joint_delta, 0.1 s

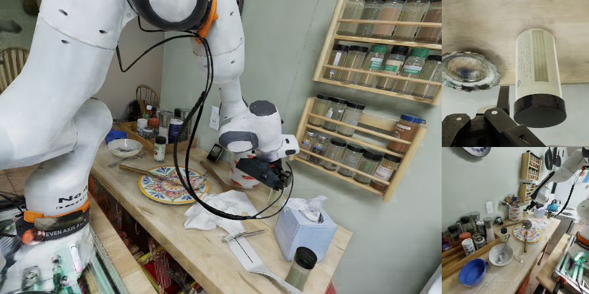R joints 120 -20 -134 -135 25 184 -49, 607 -180 111, 56 1 -83, -2 100 -1, 68. Camera -86 -517 503, 69 62 -37, 71 -68 18

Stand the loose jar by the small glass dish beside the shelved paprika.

R538477465534492501507501
